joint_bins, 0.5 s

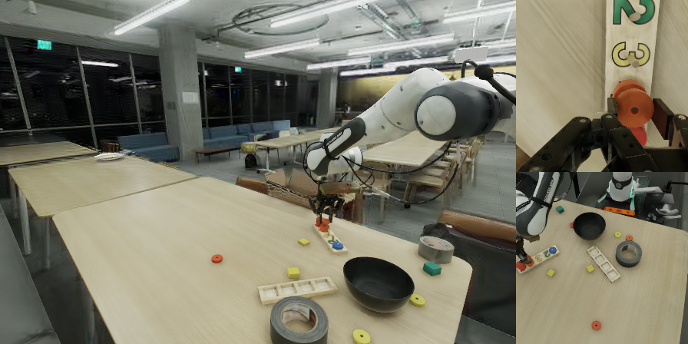R joints -12 38 -13 -90 10 129 9, 649 -273 59, 0 0 -100, 61 79 0, 36. Camera 189 554 508, 69 -68 -26, -71 -71 -1

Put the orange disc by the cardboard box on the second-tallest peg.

128 128 128 128 128 127 128 60
